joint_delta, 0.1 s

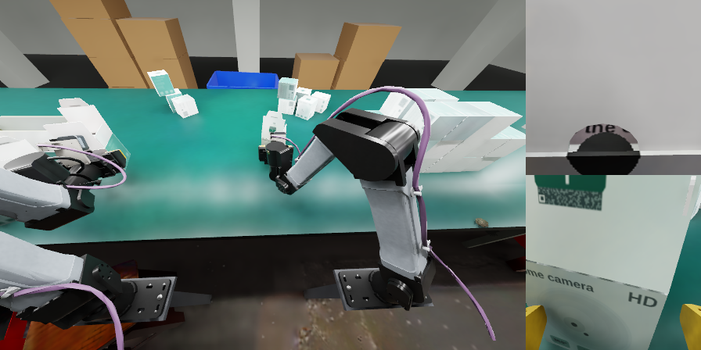R joints 36 131 59 59 39 7, 482 -85 62, 98 -6 -17, -6 -100 3, 85. L joints 35 102 25 68 18 4, 371 510 127, 95 29 -13, 29 -96 -2, 81. Camera -12 -5 466, 64 -4 -76, -4 -100 2

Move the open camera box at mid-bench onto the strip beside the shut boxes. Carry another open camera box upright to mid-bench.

R497503507513477497490 L500500500500500500495
